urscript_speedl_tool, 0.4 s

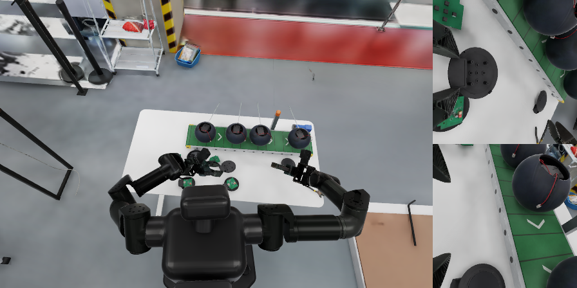R 358 1302 575, -41 73 55, 86 51 -5, 94. L 42 1327 564, 75 63 22, 43 -21 -88, 43. Camera 1395, 1 88 48, 100 -1 0

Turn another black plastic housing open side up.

speedl(in_tool([0.040, 0.189, 0.042, -0.90, -0.10, -0.27]), a=5) # right
rq_move(0) # right
speedl(in_tool([-0.090, -0.064, 0.045, 0.16, -0.39, 0.47]), a=5) # left
rq_move(160) # left
